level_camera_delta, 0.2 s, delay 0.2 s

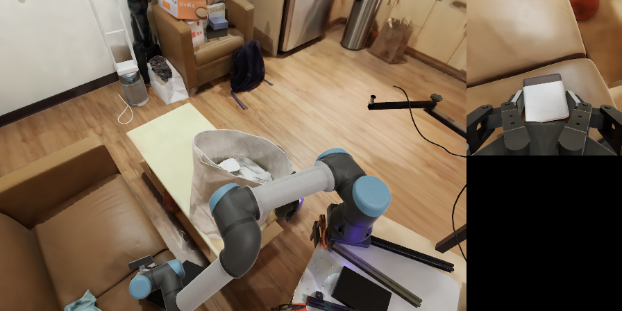R -374 1310 373, -16 88 46, 93 -3 38, 53. Camera 1032, 0 79 62, 100 0 0

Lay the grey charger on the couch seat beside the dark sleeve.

R498502499500500500460
